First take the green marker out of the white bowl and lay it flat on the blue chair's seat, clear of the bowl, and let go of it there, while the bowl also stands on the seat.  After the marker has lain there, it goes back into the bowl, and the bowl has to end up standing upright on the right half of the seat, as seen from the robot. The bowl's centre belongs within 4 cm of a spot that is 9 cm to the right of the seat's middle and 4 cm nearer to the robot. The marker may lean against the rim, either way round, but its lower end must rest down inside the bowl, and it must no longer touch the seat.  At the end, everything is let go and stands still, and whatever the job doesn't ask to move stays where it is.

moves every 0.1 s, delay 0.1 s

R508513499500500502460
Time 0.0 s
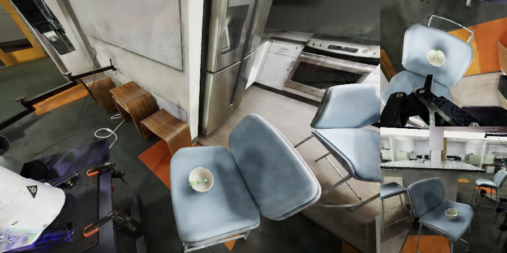C545 R428531335523597491450520584088e329481256

R516525498499501503460
R520530499499501504461
R526535498499501505471
R529537497499501505481
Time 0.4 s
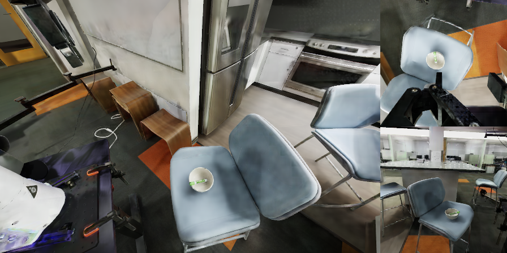C545 R432539335520597490450519584055e332479258

R532538496499501505491
R526528496499500504500
R526529495499500503500
R528530495499500503500
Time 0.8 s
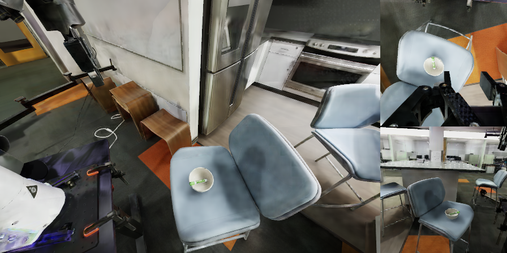C545 R438549335514598489451516585046e338474263

R531535494499500504500
R526527494498499503500
R527529494498499503500
R529531495498499503500
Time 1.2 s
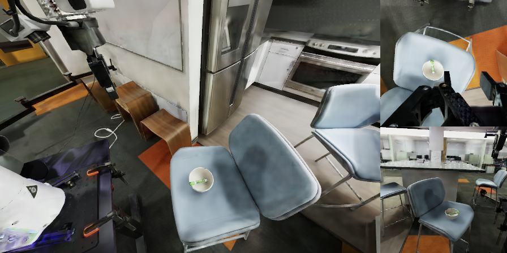C545 R444559334509599488451515586046e346470268

R531535495498500504500
R526528495499500503500
R527530495499500504500
R529531495499499504500
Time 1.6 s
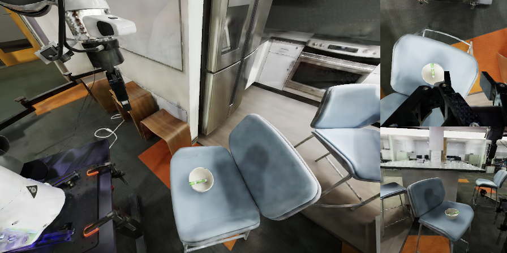C545 R450569334505599488452513587046e355466273

R533535495498499504500
R528526496498499503500
R530528497498499504500
R532529498499499504500
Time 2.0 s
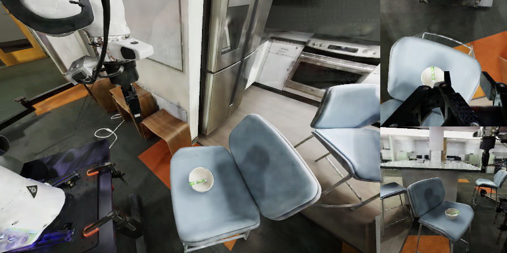C545 R456579332501599487452512587046e365464278

R535533498499499505500
R530526498499499504500
R531529498498500504500
R533531498498500504500
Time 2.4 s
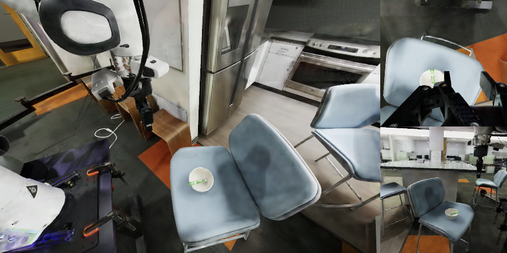C545 R461587332496599486452510587046e376464283

R536535498498500504500
R530528498499500503500
R531530498499500504500
R533532498499499504500
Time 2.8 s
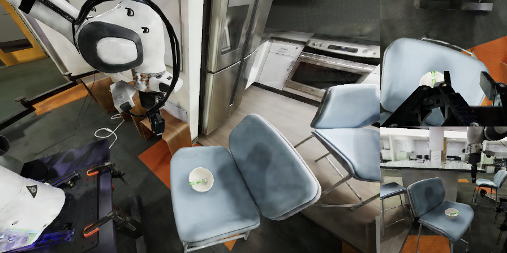C545 R468598331491599485453509588046e390466288

R536535498499499504500
R531528498499499503500
R532531498499499504500
R533533498499499504500
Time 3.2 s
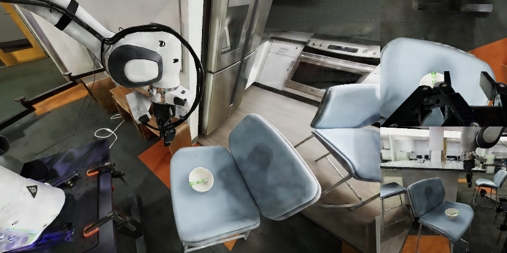C545 R474607331486598485454507589046e402470291

R536537497499499504500
R531530497499499503500
R532532497499499504500
R534534497499499504500
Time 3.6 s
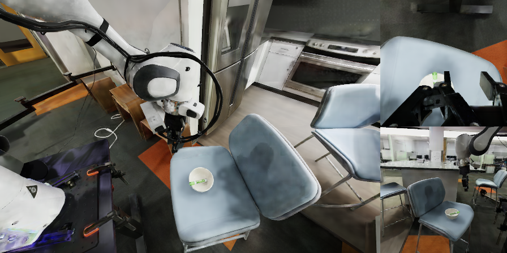C545 R480617330482597485455506589046e414475294

R537537497498499504500
R531530497498499504500
R531532496498499504500
R531534496498499505500
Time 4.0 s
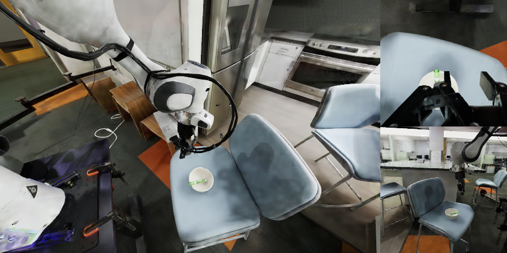C545 R487627330478596485456504590046e424483297

R534536495498499506500
R528528494498499505500
R529530494498499506500
R529532494497499506500
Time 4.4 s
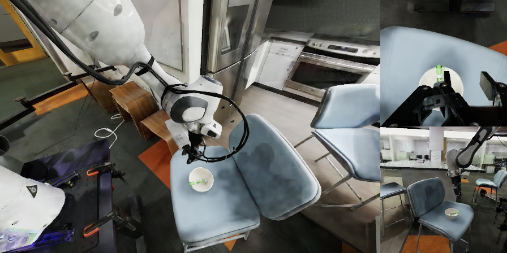C545 R494637329474595484456503590046e433492299

R532535494497499507500
R527528495498499505500
R528531495498499506500
R529533495498500506500
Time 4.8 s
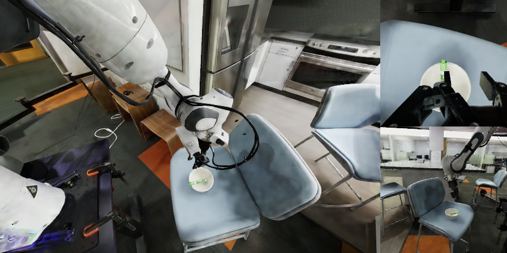C545 R499645329471594484457502590046e440501300

R531534495498500506500
R527529496499500506500
R525527496499499505500
R523523497499499505500
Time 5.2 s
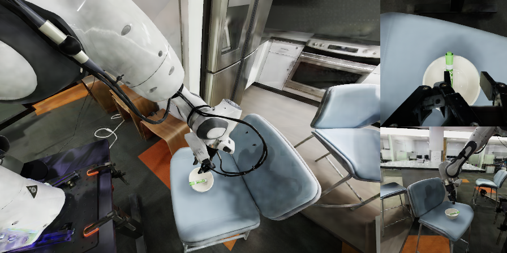C545 R505655328466593483458502591046e446513301

R521519498499500505500
R519516498499500504500
R517513498499500504500
R514511498500499504500
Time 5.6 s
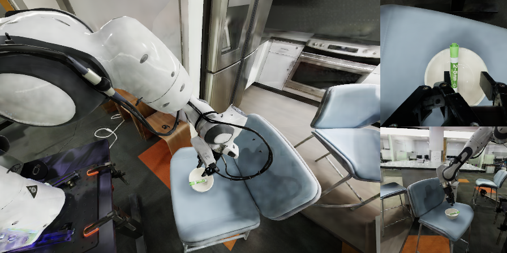C545 R510662327464591482458501591046e450523302

R512509498500499503500
R511507498500500503500
R511506497500500503500
R510506497500500503500
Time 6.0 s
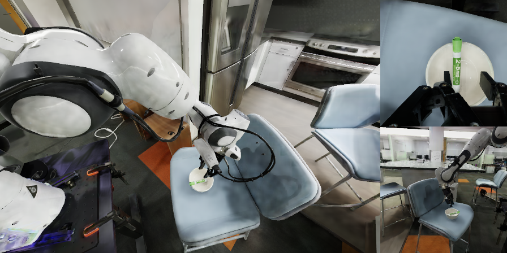C545 R512665327462591482458501591046e451528303

R509504497500500503500
R507502498
R505500498
R504498498
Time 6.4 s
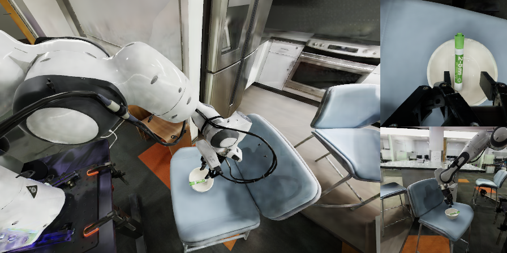C545 R513667327462591482458501591046e451531303

R503497498
R503497498
R503498499
hold
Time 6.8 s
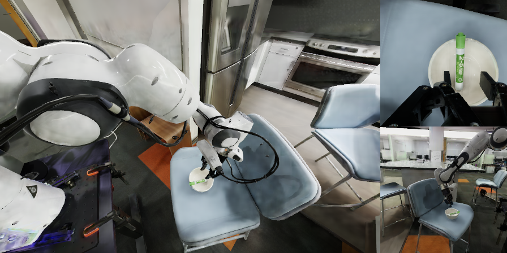C545 R514666327461590481458501591046e452532303

hold
hold
hold
hold
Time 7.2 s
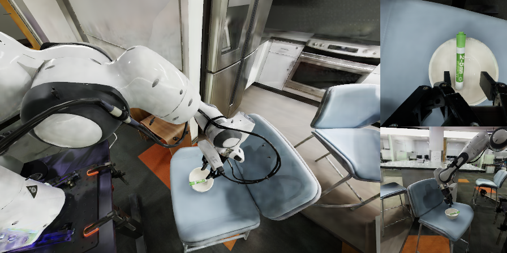C545 R514666327460590482458500591046e452534303

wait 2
R493512498500499500500
R488525496500498500500
R484534494
R487532495
R489530496500498498500
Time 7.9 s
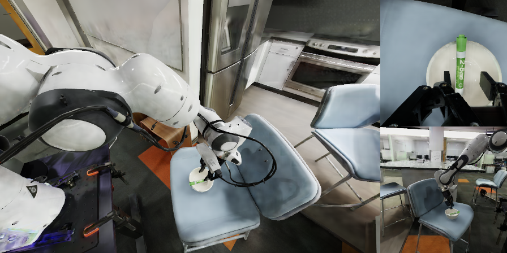C545 R511673326458589481457499590046e452537303

R491525496500497497500
R493521497500497497500
R494518497500497497500
R495515497500497497500
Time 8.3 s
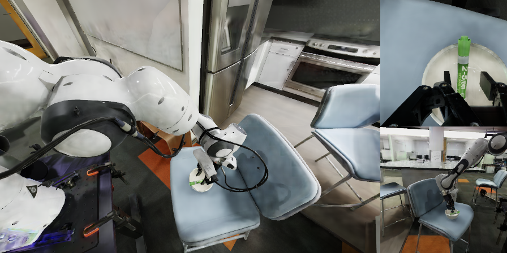C545 R508679325458589481457498590046e452540303

R496513497499497497500
R496512497499498497500
R497511497499498497500
R497511497499497496500
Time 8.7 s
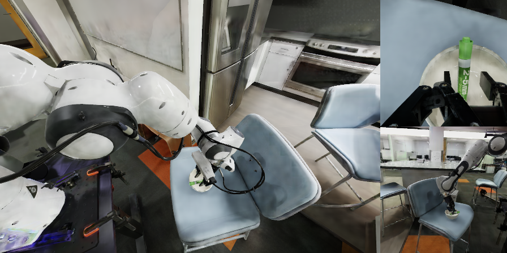C545 R506683325457588481456498590046e453542303

R498511497499497496500
R498508498499497496500
R499506498499498497500
R500503498499498497500
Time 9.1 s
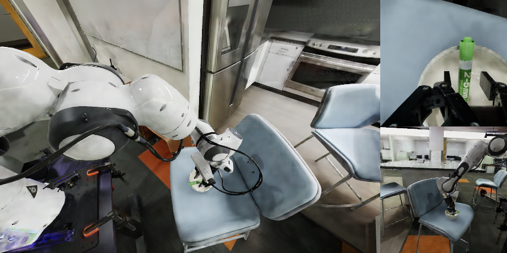C545 R506684324458589481456498590046e452543303

R501502498499498497500
R501502498499498497500
R501502498499498497500
R500502497499498497500
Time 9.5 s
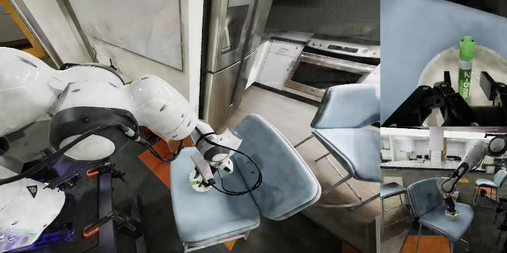C545 R506685325459589481456498590046e452543303

R499501497
R498499498
R499496499
R499495499
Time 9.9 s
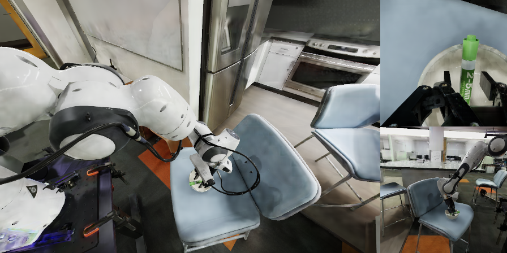C545 R506687324461590480454499589046e452543303

R500494499
R500496500
R500498500
hold
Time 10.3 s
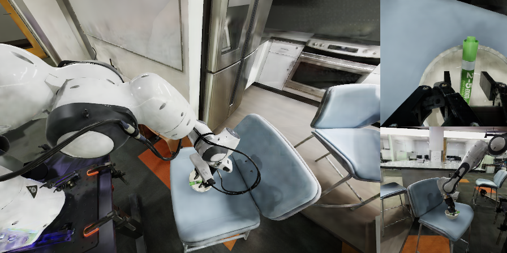C545 R506685324461590480454500589046e452541303

hold
hold
hold
hold
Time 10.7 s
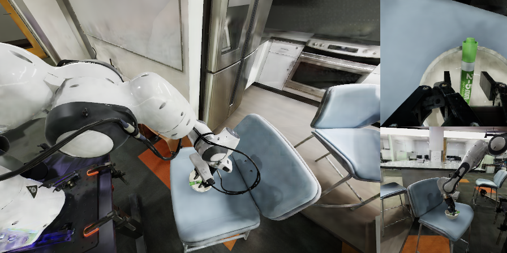C545 R506685324461590480454500589046e452541303

R500501501500500500460
R500501501500500500460
R500501501500500500460
R500501500500500500468
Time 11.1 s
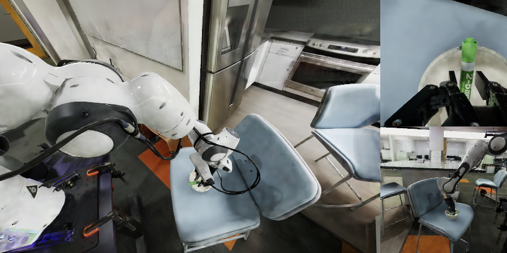C545 R506685324461590480454500589023e452541303

R500501500500500500477
R500501500500500500484
R500501500500500500484
R500501500500500500484
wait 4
R500482500
R500463500
R505447501502500497490
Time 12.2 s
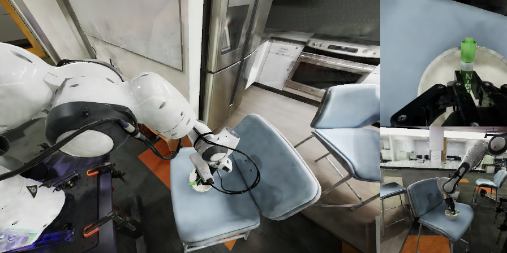C545 R506684324461590480454500589017e452538303

R509436501504500494490
R520445502506500491490
R527460502507500490490
R522477500506500492490
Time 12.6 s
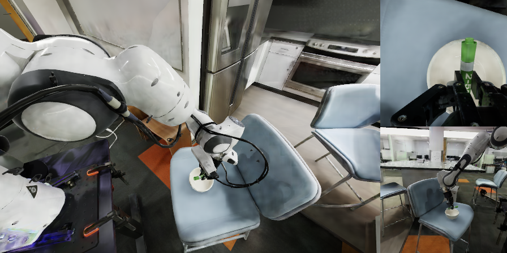C545 R514669326469594483454501589017e451529302

R526492501506500492490
R532501503507499491490
R540504505508499490490
R532505504506498492490
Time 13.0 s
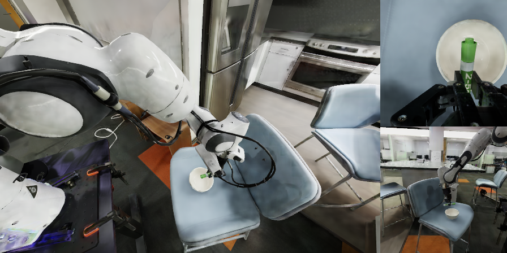C545 R522667326479597488456502590017e451526301

R538508505507498492490
R544511507507497491490
R552513508508497489490
R553521508509497488490
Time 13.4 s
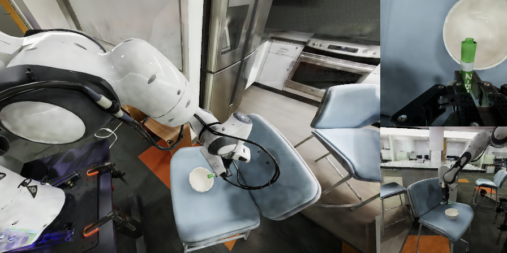C545 R532668328488599492456502590017e452530300

R551528508509498488490
R542529507508498490490
R534538506508498491490
R528543506508498491490
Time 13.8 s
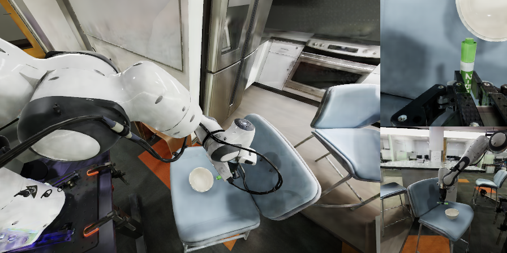C545 R543674329500600497456502590017e453539299

R524544506507498491490
R519542504506498494490
R515536503505498496490
R514529503504498497490
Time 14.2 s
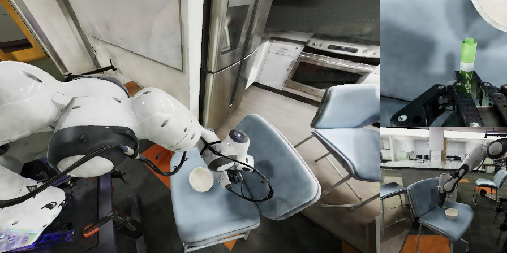C545 R546687329505600501456502590017e454549298

R514522503503498498490
R513518502503498498490
R512515502503498498490
R510513501503498499490
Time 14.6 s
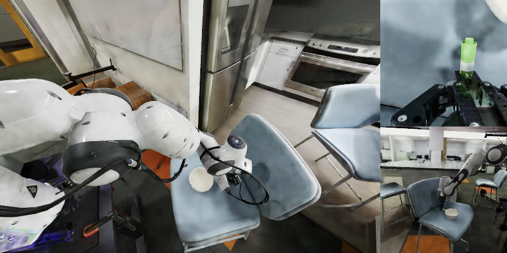C545 R547692330507600502456502590017e453556298

R509513501503498499490
R509512501503498499490
R508513501
R508510501
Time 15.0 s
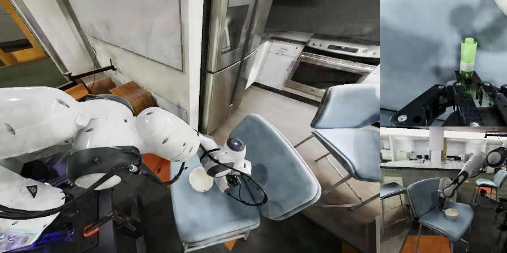C545 R547695330508600502455501589017e452560298

R507507501
R507504501
R506504500
R505504500
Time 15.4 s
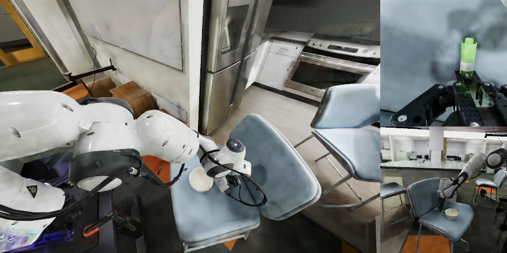C545 R548696330508600502455501589017e452562298

R505504500
R504503500
R504503500
R504503500
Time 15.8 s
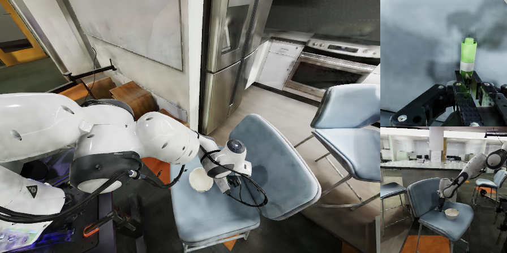C545 R548696330508600503454501589017e452563298

R504502500
R504502500
R504502499
R504502499
R504502499
R504502499
R504502499
R504502499
R504502499
R504502499501500500530
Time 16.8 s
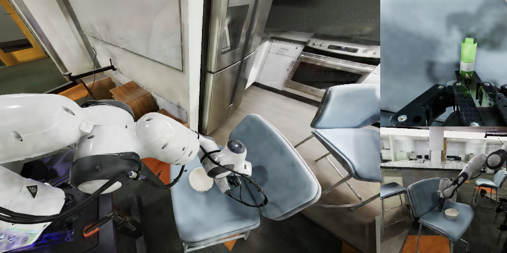C545 R548696330508600503454500589017e452563298

R504502499501500500530
R504502499501500500529
R501504499501500500520
R500503500501500501510
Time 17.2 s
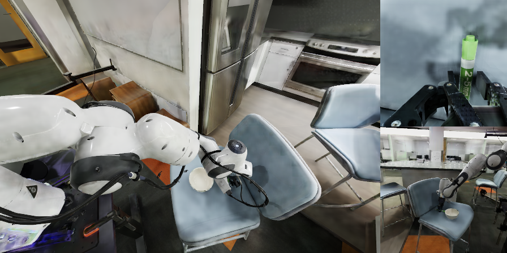C545 R549696329508600504454501589046e452564297

R498501503
R498501503
R498500503
R498500503
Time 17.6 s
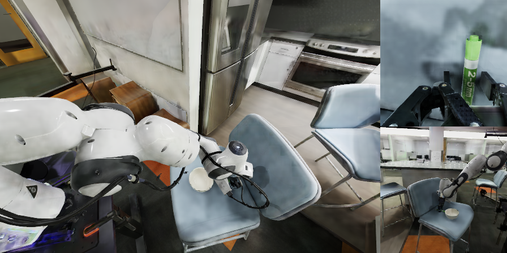C545 R549697329508600504454500589047e452565297

R498500503
R498500503
R498500503
R498500503
R498482503
R498465502
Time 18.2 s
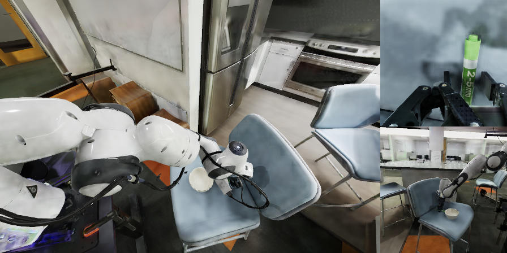C545 R549697330508600504454500589047e452564297

R495448502498500500500
R492434498496500500500
R482433496494501500500
R472437493492502500500
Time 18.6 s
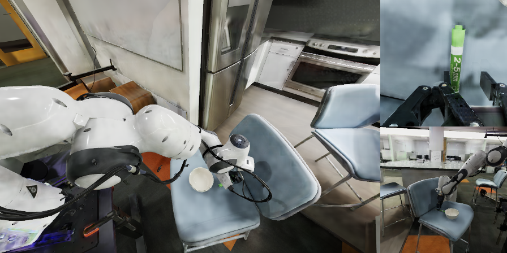C545 R549686335507600505452498588047e453554299

R459451491491503500500
R451463489490503499500
R454472487491503498500
R452478486491503497500
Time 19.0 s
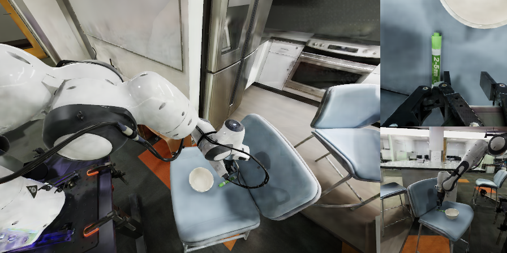C545 R538678340504600500452502588047e452539304

R452479486491503497500
R453480487491503497500
R453478489491503496500
R454477490491503496500
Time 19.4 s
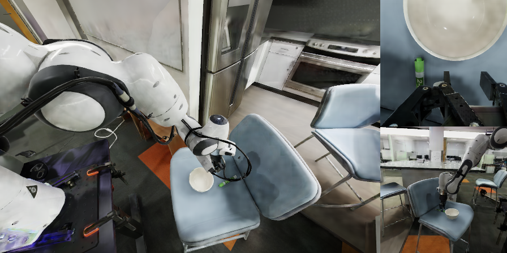C545 R524678342503600494452507588047e448531310

R457477489492502496500
R469477487493502496500
R475477485494502496500
R480478484495503495500
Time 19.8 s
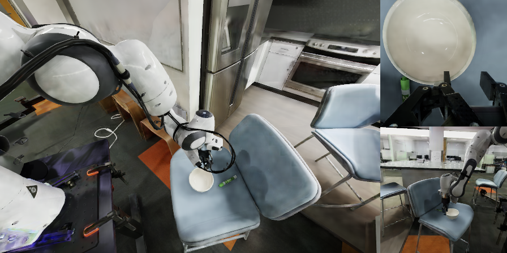C545 R513678345503599489452511587047e444526316

R483479484496503495500
R484479485496502495500
R487480486497502495500
R490479487497502495500
